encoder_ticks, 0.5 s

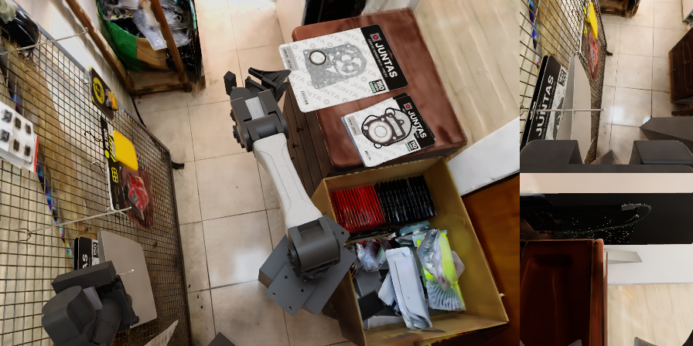R joints -33 193 113 78 53 -90, 348 -638 6, 7 -100 -1, 2 -1 100, 58. L joints -28 94 27 11 5 7, 249 73 133, 45 -34 -83, -59 -81 1, 14. Camera 53 -116 889, 19 -26 -95, -79 -61 1
1669,4240,3335,2939,2648,1024,58,1730,3113,2350,2171,2104,2126,14

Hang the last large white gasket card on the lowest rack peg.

1619,4245,3363,2910,2581,1023,59,1730,3113,2350,2173,2104,2126,14
